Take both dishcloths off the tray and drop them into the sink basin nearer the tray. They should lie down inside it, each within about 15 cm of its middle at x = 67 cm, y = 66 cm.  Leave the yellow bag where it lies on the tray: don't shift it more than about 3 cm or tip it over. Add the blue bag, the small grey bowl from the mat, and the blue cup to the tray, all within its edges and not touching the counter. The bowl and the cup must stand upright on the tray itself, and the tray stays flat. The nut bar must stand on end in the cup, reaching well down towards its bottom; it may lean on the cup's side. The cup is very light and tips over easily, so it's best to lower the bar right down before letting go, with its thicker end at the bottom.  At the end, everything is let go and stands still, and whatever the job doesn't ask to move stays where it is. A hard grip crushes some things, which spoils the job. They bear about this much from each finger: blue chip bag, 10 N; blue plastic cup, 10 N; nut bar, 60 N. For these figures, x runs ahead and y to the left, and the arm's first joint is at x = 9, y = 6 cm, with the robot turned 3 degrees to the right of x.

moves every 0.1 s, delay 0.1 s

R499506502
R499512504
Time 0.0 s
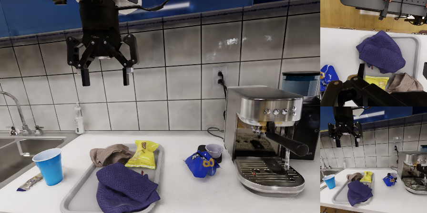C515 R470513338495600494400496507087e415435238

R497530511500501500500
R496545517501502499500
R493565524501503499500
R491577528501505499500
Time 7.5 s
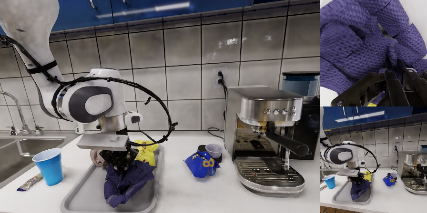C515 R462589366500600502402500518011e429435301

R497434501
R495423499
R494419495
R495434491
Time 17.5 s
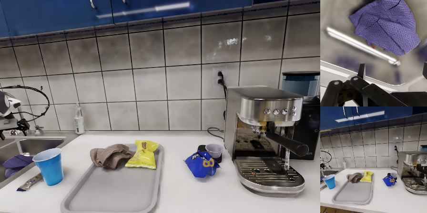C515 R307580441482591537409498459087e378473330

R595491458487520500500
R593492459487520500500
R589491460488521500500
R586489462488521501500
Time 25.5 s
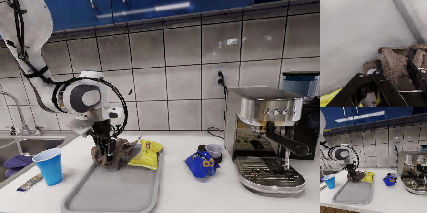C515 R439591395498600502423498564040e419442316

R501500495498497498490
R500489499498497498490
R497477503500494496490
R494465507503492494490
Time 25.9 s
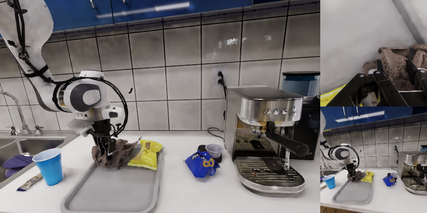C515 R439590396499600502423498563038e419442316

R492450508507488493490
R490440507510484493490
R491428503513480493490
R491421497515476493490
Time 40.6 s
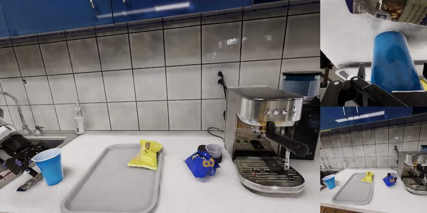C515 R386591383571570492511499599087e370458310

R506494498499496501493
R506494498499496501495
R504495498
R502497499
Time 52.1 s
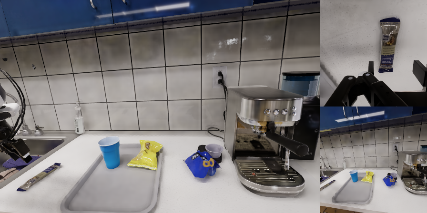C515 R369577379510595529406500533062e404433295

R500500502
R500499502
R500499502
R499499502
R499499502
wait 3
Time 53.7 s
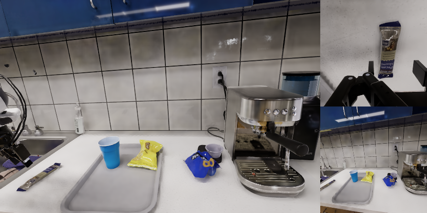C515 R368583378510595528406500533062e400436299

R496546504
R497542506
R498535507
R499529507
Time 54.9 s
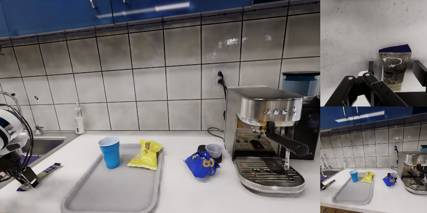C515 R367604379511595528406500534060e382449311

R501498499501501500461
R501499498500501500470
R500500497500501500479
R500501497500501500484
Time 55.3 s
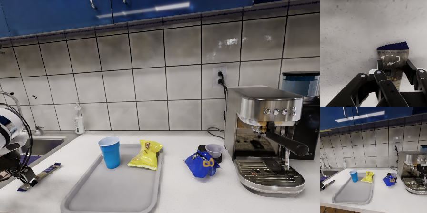C515 R367604380511595529406500534036e382449311

R500501497499500500484
R500501497499500500484
R501501498
R501501498
R501501498
R501501498
R501501498
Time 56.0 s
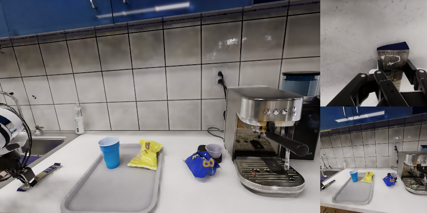C515 R367604380511595529406500535036e382449311

R501501498
R501501498
R501501498
R501501498
R501501498
R501501498
R501501498
R501495498
R501488498
R503474499499502500490
R505459500499503501490
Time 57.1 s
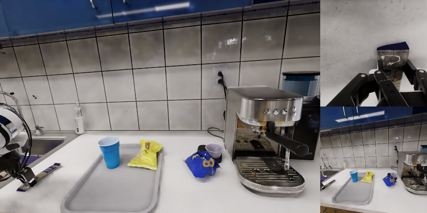C515 R367603380510595529407500536036e384448311

R512443504497509505490
R519432505495515509490
R529427506492522514490
R536426506490526517490
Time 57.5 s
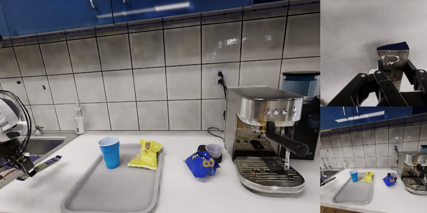C515 R368592383508597525412495547036e395441307

R539428505490529519490
R538431505489530520490
R536434504490530521490
R533437506490529522490
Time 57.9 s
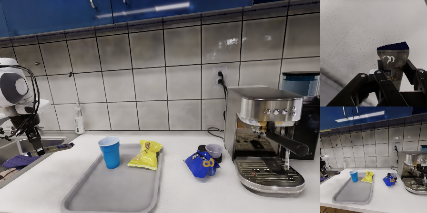C515 R380573388496599514434487574036e409433297

R532441509491529524490
R534444513491529525490
R538449515492528527490
R540453516493528528490
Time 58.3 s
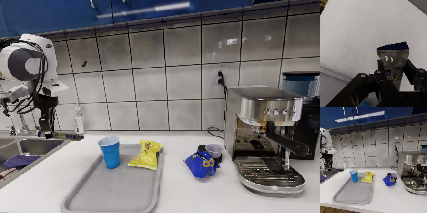C515 R391558392477597509466483592036e416430288

R542458517495527529490
R544461517496527530490
R546464518497526531490
R548467519499525532490
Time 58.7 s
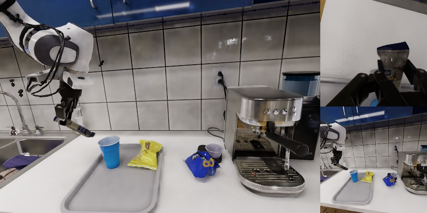C515 R406547396455588513501486599036e421430286

R551471521501524533490
R554477523502524533490
R553483523502522530490
R551487524502520528490
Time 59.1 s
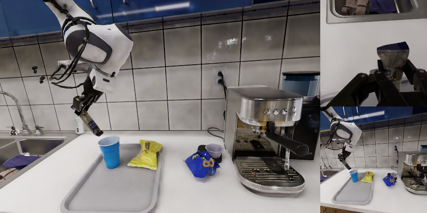C515 R422539399434570527532493595036e426430287

R538491522503515521490
R528493520503511515490
R515494516503506509490
R506494513503503505490
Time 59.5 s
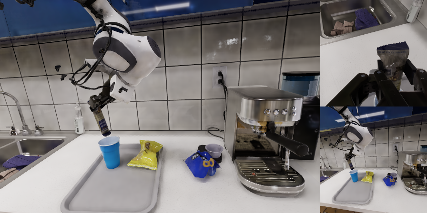C515 R434538402426555540548502588036e429432294

R503493511503501503490
R502492509504500502490
R502492509504500502490
R503493508503501502490
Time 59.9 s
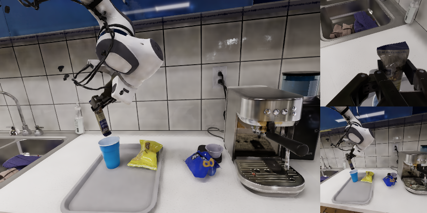C515 R434538403426554540549502587036e429433295

R503495506503501501490
R503498504
R502499502
hold
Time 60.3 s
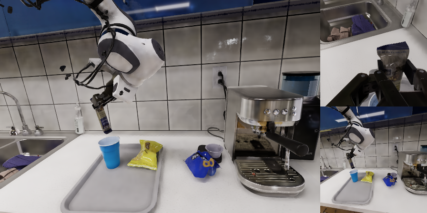C515 R435536405425552542549500587036e429433296

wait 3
R499507499
R499513499
R500527498499500500490
R500539498
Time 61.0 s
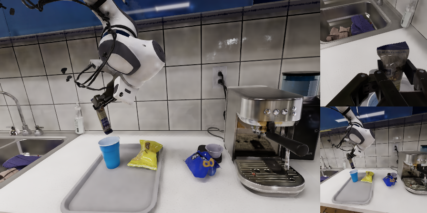C515 R435538405425551542549500587036e429434298

R500547498
R500551498
R500552498
R500551499
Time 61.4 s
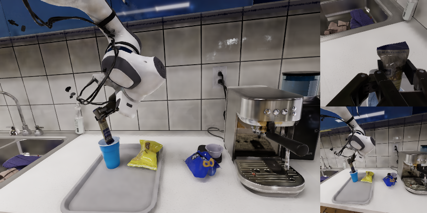C515 R435551405425552542549500587036e430437306

R500549500
R500548501
R500540501
R500533502
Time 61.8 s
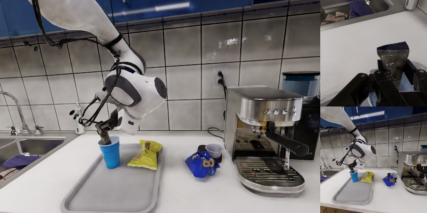C515 R435565404426552542550501587036e430443315

R500524502
R501517502
R500510502
R500504501
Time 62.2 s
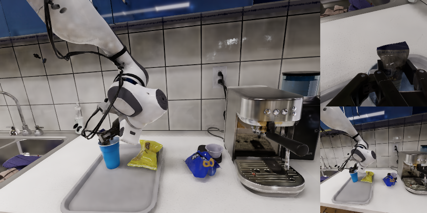C515 R435573404426552542549501587036e431447321

hold
hold
R499499500500500501514
R499500499500500501514
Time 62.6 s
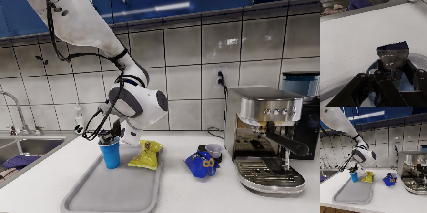C515 R435574405426552542549501587036e431448321

R499500499500500501514
R499500499500500501506
hold
hold
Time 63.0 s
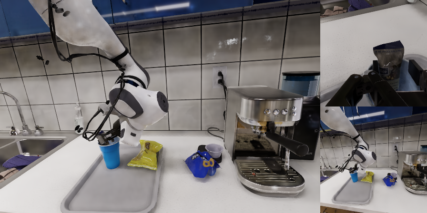C515 R435574405425551542549501587050e432448321

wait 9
R505497496
R509494494
R521485487
R532477481
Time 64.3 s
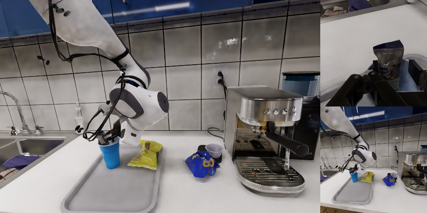C515 R436574404425551542549501587050e433447321

R542469476499500499500
R547464474
R554469476493506497537
R560477478488510495537
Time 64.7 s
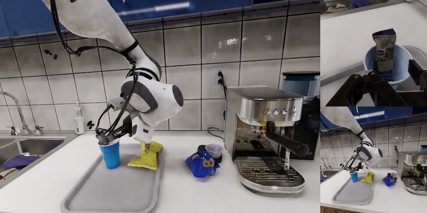C515 R449568398426552542549500587051e436445317

R568489481481515491534
R576499483476519488525
R581505485473521485516
R584507486472523484508
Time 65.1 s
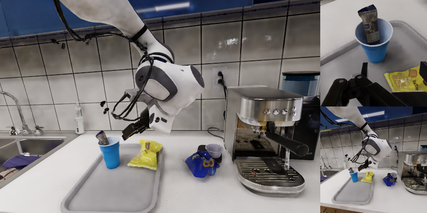C515 R470566391437565541561509579083e438443313

R585509487472524483500
R587510488472524482500
R588514489472524480500
R589516489472525479500
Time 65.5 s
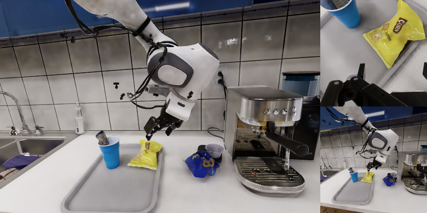C515 R496568385458584534579516559087e439444313

R590517490473525479500
R590517490473525478500
R583515492476522479500
R577513494478520480500
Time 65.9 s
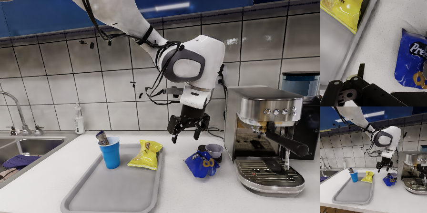C515 R520572380481597517593512534087e440450321

R559510498483515484500
R545506500487511487500
R528502503492507491500
R517498505495504494500
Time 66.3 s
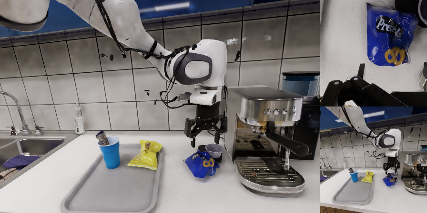C515 R536576377495600503598504520087e441459329

R510496505498503495500
R507494505499502496500
R505494504499502497500
R504494505499502497500
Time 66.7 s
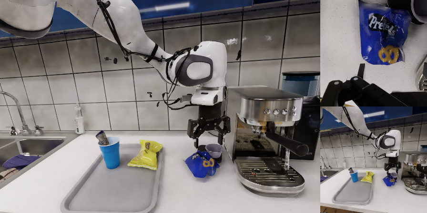C515 R539576377497600501598502517087e441461331

R503495504499501497500
R502498503
hold
hold
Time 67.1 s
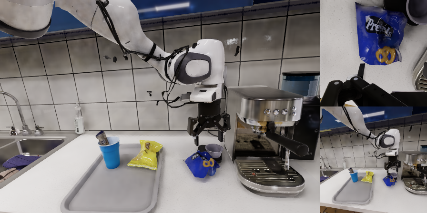C515 R539575379500600501599500517087e441461332

R501501499
hold
hold
hold
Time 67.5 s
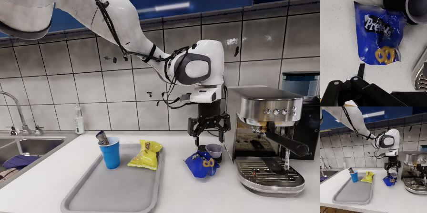C515 R540575378500600500599500516087e440461332

hold
R499505503
R498510505
R496523511
R494535518501499501500
R493543523
R494546524
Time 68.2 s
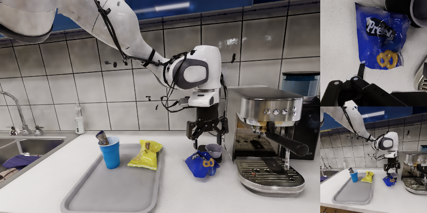C515 R538580380500600499598500518087e441464334

R498542519
R501537513503500501500
R502529509503501501500
R502524507504501501500
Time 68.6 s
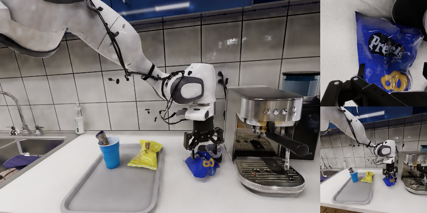C515 R537592384501600498598500519087e442471338

R501515507504501502500
R500509507504500502500
R500504507504496502500
R499502507504493502500
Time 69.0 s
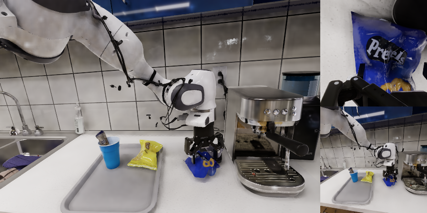C515 R537596384501600498598499518087e443473339

R497502506504482502500
R495503504503474502500
R493502503503466503500
R492500501502461503500
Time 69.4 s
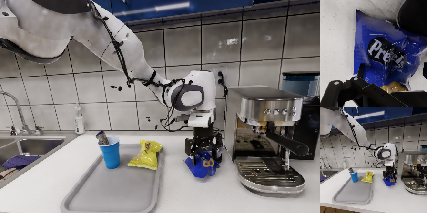C515 R537598385502600498593499538087e444473338

R490498500503458503500
R488496500503457504500
R485495498503456504500
R483495496503456505500
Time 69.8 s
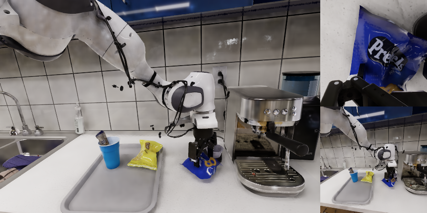C515 R537598386501600498573500568087e446473337

R480495494503456505500
R479496493503456505500
R478496492503456504500
R478496491502456504500
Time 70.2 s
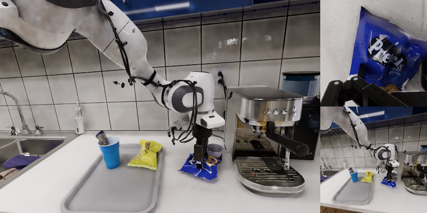C515 R535598386500600498537502593087e448470335

R479495490502456504500
R479495489502456505500
R481495487502456505500
R483495485502456505500
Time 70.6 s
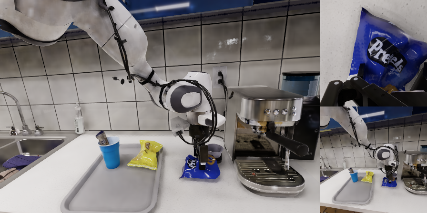C515 R532598384498600497495503600087e450467332

R484495484501456504500
R484495485501456504500
R483496487501456504500
R483496489501456504500
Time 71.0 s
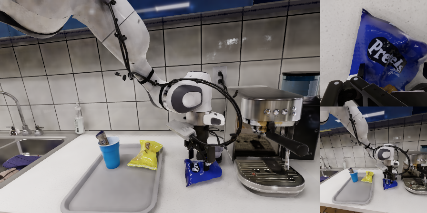C515 R530598381497600495453503588087e452465329

R484496490501456504500
R485496490501456503500
R486495491501456503500
R486495492500455503500
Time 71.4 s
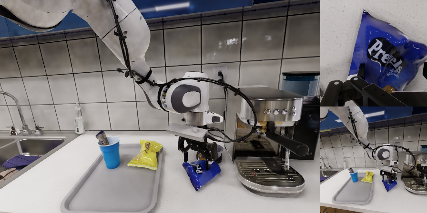C515 R528598380498600492420503560087e453463327

R486495493500455503500
R486496493500456503500
R487496493500458503500
R487496493500460503500
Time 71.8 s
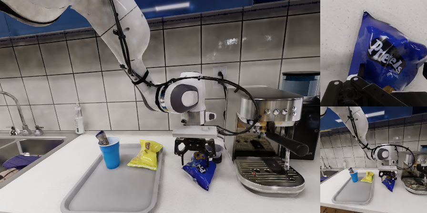C515 R527598380501599490402503521087e454461325

R488496493501468503500
R489496494501476503500
R490496493501485502500
R490496494501491502500
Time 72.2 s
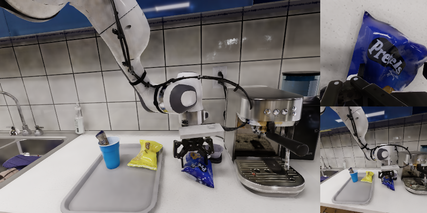C515 R526598379503599489400502492087e455461324

R490496494502494502500
R491496494502496502500
R491496494502496502500
R491496494502497502500
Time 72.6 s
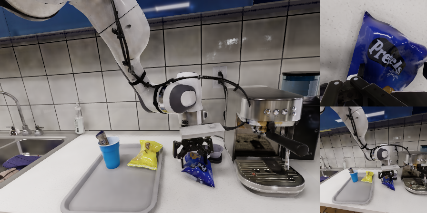C515 R526598379503599489401502488087e455460324

R492496494501498502500
R494496496
R497497498
hold
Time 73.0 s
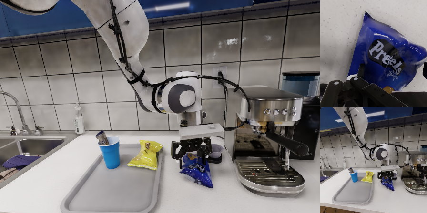C515 R524597378501600490401500485087e455458322

hold
R502501501
R502501501
R502501501
R502501501
R502501501
R502501502
R502501502
R501501502
R501501502
R501501502
R501501502
R501501502
R501502501
R501502501
R501502501
R501502501
hold
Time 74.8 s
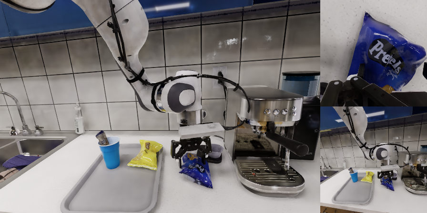C515 R524596378501600491401500485087e455458322

hold
hold
hold
hold
